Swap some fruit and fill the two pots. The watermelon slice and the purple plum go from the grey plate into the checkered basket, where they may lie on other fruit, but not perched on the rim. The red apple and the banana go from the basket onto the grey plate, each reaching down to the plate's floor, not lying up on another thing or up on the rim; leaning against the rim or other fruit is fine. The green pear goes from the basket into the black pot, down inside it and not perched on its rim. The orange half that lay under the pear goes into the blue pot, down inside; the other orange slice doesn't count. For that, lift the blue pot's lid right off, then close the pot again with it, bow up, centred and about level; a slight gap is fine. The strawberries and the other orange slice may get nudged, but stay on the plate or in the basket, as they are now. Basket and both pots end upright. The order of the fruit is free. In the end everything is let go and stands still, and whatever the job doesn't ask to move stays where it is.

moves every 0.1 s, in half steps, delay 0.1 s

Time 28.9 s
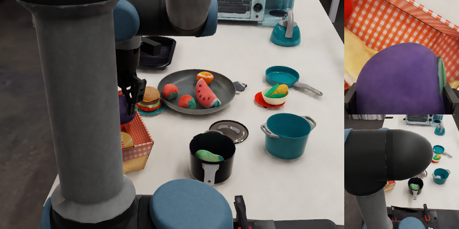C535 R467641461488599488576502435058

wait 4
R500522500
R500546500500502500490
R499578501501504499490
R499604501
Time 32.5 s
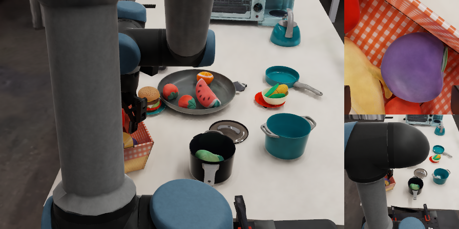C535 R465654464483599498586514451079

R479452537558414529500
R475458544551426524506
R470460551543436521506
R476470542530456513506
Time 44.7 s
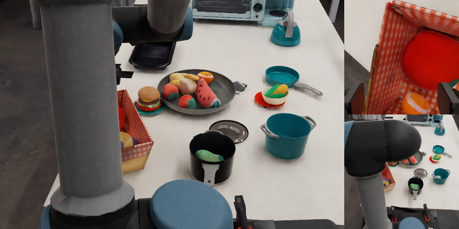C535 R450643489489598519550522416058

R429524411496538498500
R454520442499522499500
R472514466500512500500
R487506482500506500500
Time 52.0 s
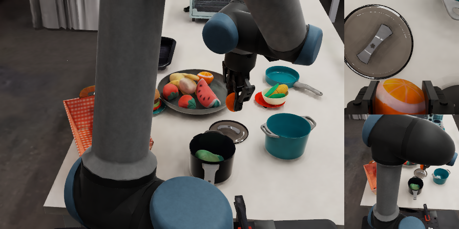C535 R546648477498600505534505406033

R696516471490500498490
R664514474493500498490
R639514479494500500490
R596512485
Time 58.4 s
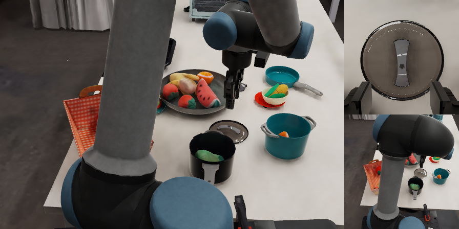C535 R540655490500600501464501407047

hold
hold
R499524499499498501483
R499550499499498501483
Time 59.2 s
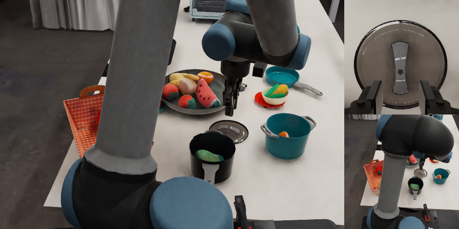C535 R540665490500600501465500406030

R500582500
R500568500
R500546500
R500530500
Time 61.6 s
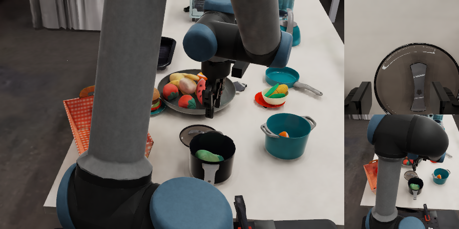C535 R526659487499600500461500408047

R457474487
R476484492
R489490496
R495492497
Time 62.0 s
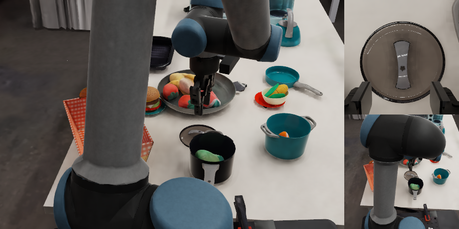C535 R519656485499600500460500408047

R497494500
R499494499
R500496500
hold
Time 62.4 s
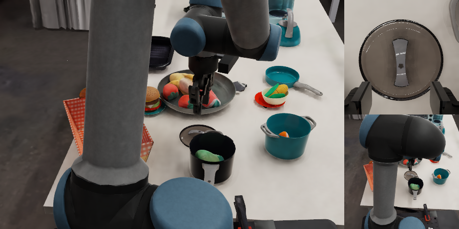C535 R519655485500600500460500408047

hold
hold
hold
R500526500500498500483
R500550500500496500483
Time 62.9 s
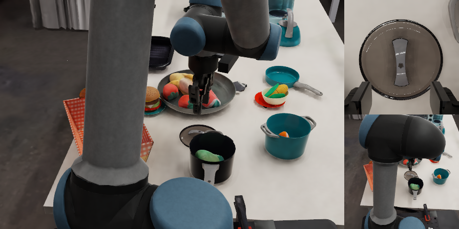C535 R519655485500600500460500408047

R500580500500494500483
R499600499500494500490
R499604499500494500493
R499602499
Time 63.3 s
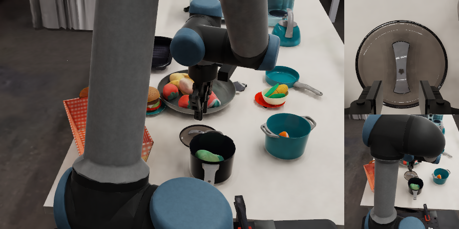C535 R519664485500600501462500408030

R499588499
R499574499
R499552499
R499536499
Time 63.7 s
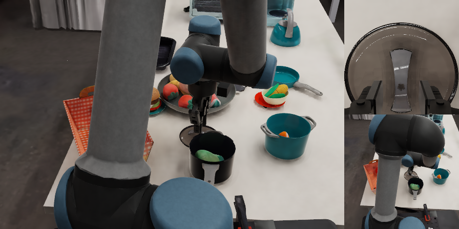C535 R519673485500600501463501407030

R499522499
R499514499
R499510499
R499508499
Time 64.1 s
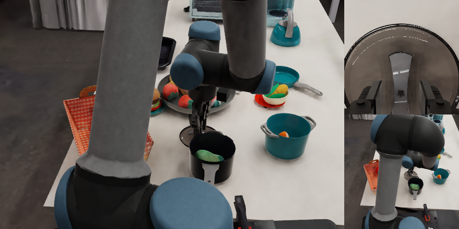C535 R519675485500600501463501407030

R499506499
R499504499
hold
hold
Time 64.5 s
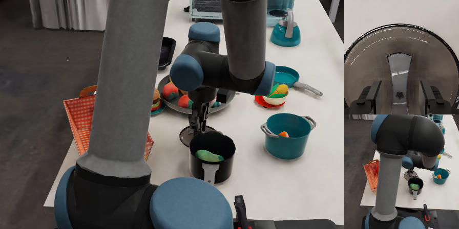C535 R519676484500600500463500407030

hold
R500498500500502500470
R500498500500502500470
R500498500500502500470
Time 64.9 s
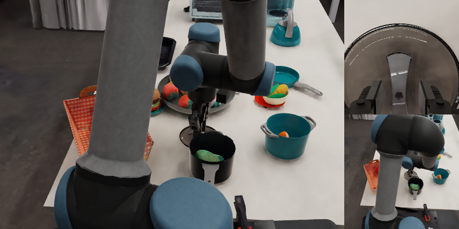C535 R518676484500600500463500407030

hold
R500498500500500500481
R500498500500500500488
R500498500500500500488
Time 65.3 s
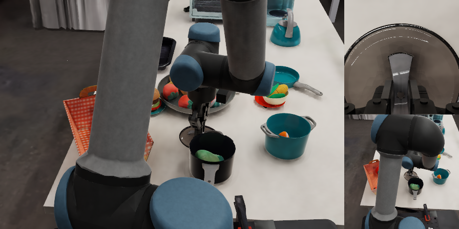C535 R518676484500600500462500407012

R500488500500500500488
R500476500
R501456501
R500438503
R501416504
R503400503
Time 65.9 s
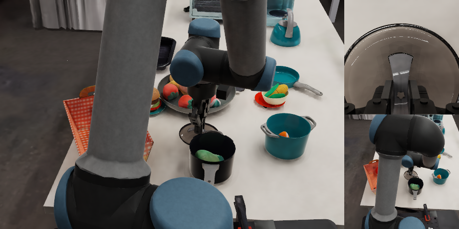C535 R518672484499600500462500407012

R514380501
R527366497
R567374488
R606384481
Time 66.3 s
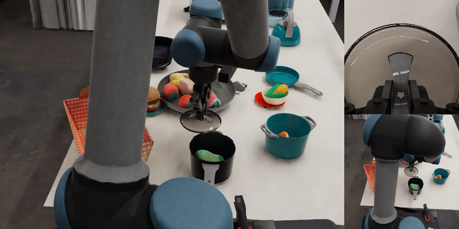C535 R520658484499600500462499407012

R649418472
R682448464
R704474458
R717490455
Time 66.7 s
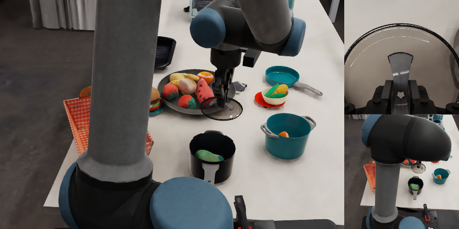C535 R538649480499600500462499407012

R712498456
R705504457
R675506462
R648506468
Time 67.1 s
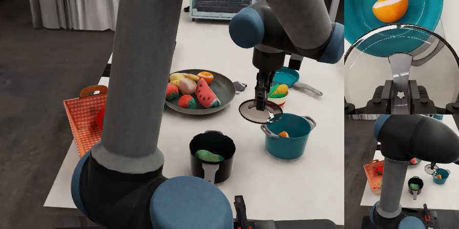C535 R560649476500600500462500407012

R603506478
R566504487
R539502492
R520502496
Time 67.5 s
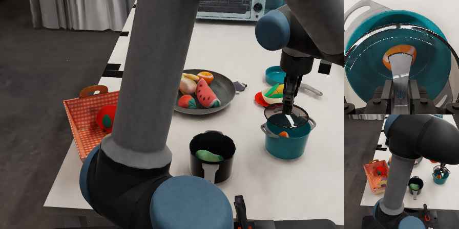C535 R574649472500600500462500407012

R511502498
R507500499
hold
hold
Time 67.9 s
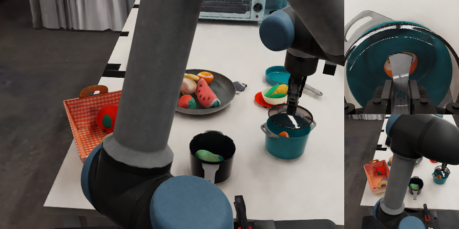C535 R576649472500600500462500407012

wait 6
R500516503
R504532504
R505540503
R505544503
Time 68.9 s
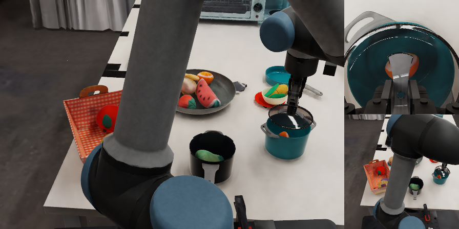C535 R576651473500600500462500407012

R504536502500500500518
R503526500500500500518
R501518499500500500518
R501512499500500500518
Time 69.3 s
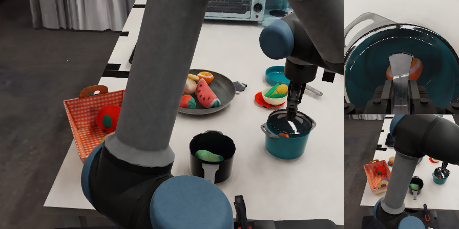C535 R576655473500600500462500407014

R500508497500500500514
R500504497
R500504497
hold
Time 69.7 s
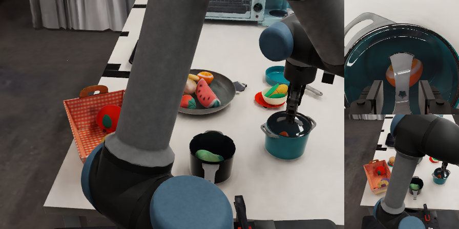C535 R576656473500600500462500407030

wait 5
R500488503
R500476503
R495460510501494501500
R491442516503486503500
R477434537505466503540
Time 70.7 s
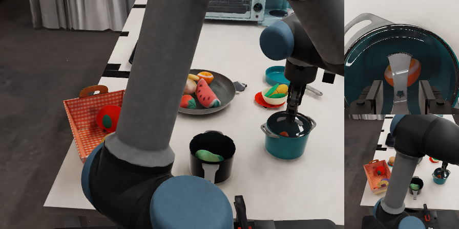C535 R576654473499600500463500407030

R464430553508446506540
R450440571509426508540
R443452583514410509540
R437466588515400511536
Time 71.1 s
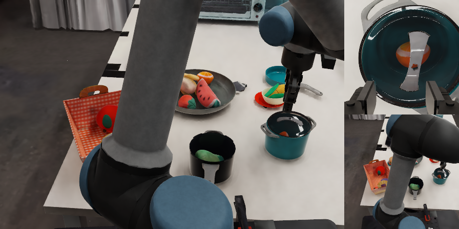C535 R573648478496600502482501402047

R435480590515394511522
R435490587515390511508
R438496584515390511506
R438498581513388512500
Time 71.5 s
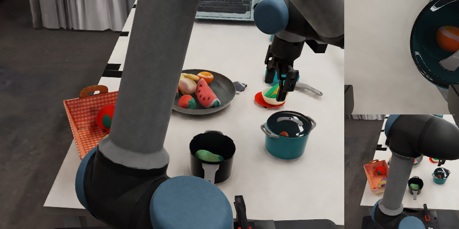C535 R564645489489599505530508405076

R441500579513388512500
R441500579515388514500
R443500577515388514500
R443500577515390514500
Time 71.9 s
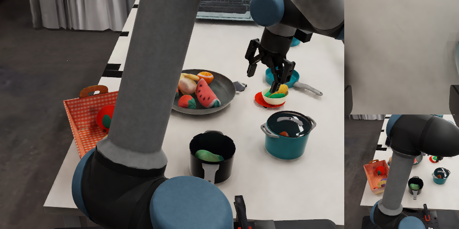C535 R558645499482598504569516429076

R443500577515390514500
R441502579516390512500
R440502580516388512500
R435502584515388511500
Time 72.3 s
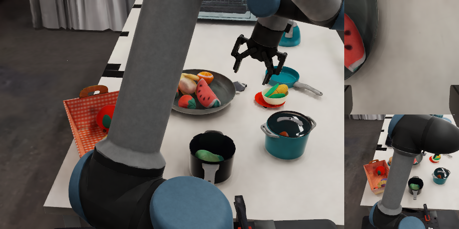C535 R551645508475597500592523468076

R432502587513388512500
R426502595513390512500
R422504602513390512500
R425504599512410511500
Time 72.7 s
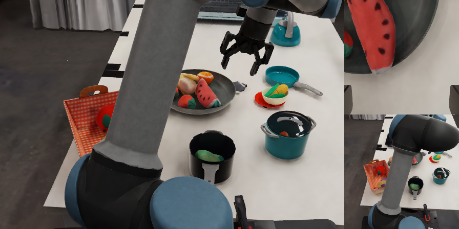C535 R545646517472596494596528509076

R429504592509430508500
R448502568505454506500
R463500546503474503500
R477498526501486501500
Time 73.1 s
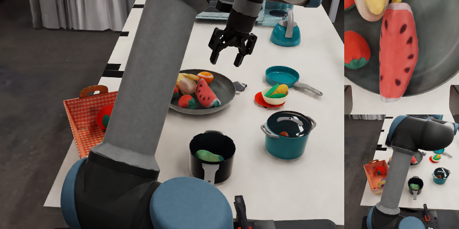C535 R536647528472595489586530541076

R486498515501494501500
R493498507
R494498505
R497498503
